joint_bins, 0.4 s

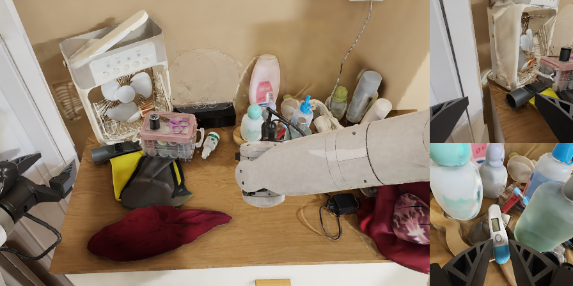R joints 34 -66 -54 -110 152 -14 -57, 524 -167 33, 70 -25 -66, -18 -97 17, 20. L joints 94 -83 -124 -128 6 48 -54, 461 313 100, 93 -24 -28, -25 -97 -1, 90. Camera 31 -14 661, 65 -2 -76, -2 -100 1

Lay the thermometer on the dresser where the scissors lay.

139 131 132 114 133 126 120 0 128 128 128 128 128 128 128 255
